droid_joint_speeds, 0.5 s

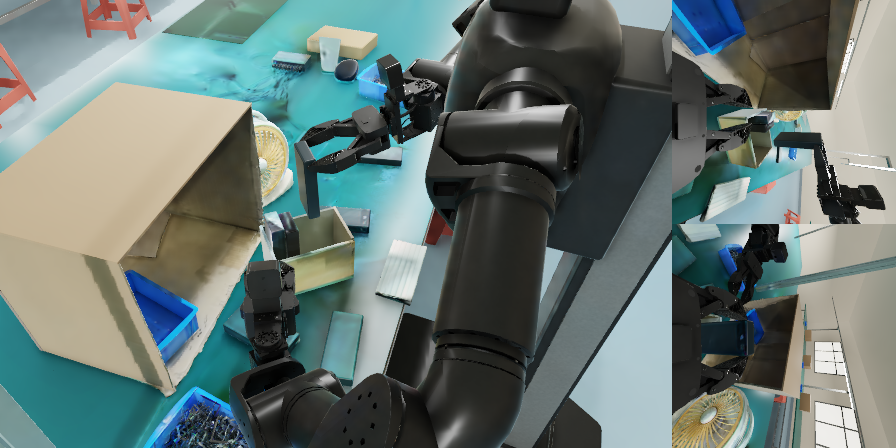R joints -32 -67 76 -145 -47 3 -34, 355 -2 300, 72 65 -23, 67 -74 0, 66. L joints 13 72 -34 -104 44 -28 -24, 351 171 173, 47 -85 -24, -88 -48 0, 30. Camera 7 705 872, 27 -67 -69, -93 -38 0

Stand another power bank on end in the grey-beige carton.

[-0.03, 0.07, 0.00, 0.01, -0.02, 0.05, 0.02, 0.49, 0.00, 0.00, 0.00, 0.00, 0.00, 0.00, 0.00, 0.68]
